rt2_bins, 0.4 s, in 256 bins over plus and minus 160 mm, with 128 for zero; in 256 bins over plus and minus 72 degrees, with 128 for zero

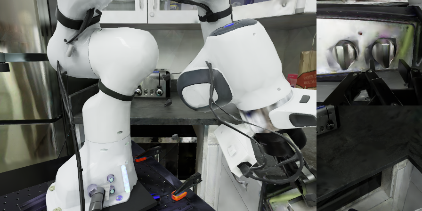R 263 -338 39, 40 -28 -87, 62 78 3, 45. Camera -149 -447 298, 54 80 -26, 83 -56 0

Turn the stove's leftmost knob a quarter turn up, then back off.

0 130 127 138 123 124 131 124
